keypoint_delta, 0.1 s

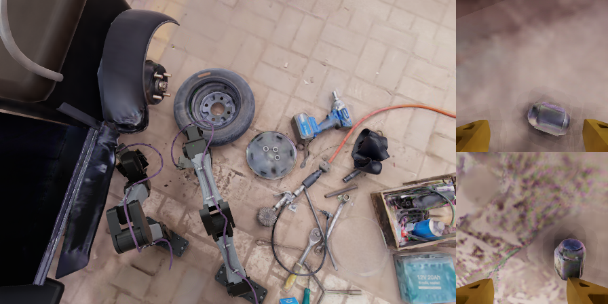R -110 1262 200, 3 99 -12, -2 12 99, 42. L -424 1261 241, -49 67 56, 77 3 64, 55. Camera 1295, -1 98 21, 100 1 0

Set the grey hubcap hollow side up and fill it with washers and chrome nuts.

R496511509497508520492495530 L498510499513492509512495526
